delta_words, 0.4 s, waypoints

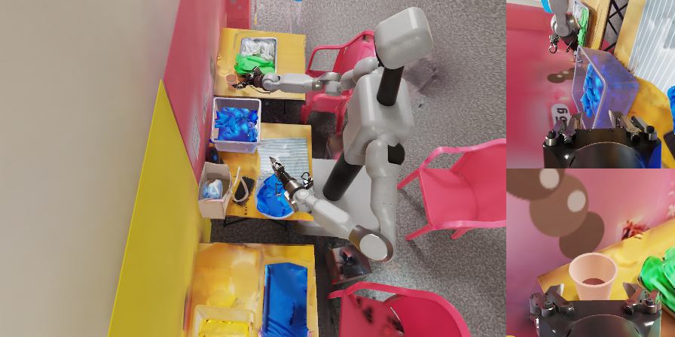R -89 1592 1414, -70 53 47, 56 1 83, 87. L 104 1390 735, -42 35 83, 20 93 -30, 40. Camera 1669, 1 89 45, 100 -1 0

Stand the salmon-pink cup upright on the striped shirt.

R left 34 down 31 away 24 tipaway 0 open 1 L tipaway 0
